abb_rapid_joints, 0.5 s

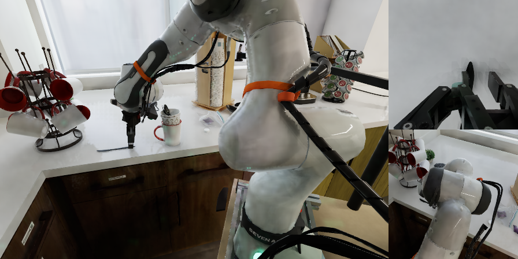R joints -64 37 38 -113 -23 145 -51, 567 -270 323, 13 10 -99, -57 82 1, 31. Camera 65 347 802, 28 -83 -48, -95 -31 0
MoveAbsJ [-64.4,37.0,37.6,-113.1,-22.6,145.2,-50.5], vmax, fine, tool0;
g_MoveTo 30.9;

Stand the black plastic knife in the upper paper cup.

MoveAbsJ [-63.1,39.1,36.6,-111.8,-23.4,147.2,-49.9], vmax, fine, tool0;
g_MoveTo 31.6;
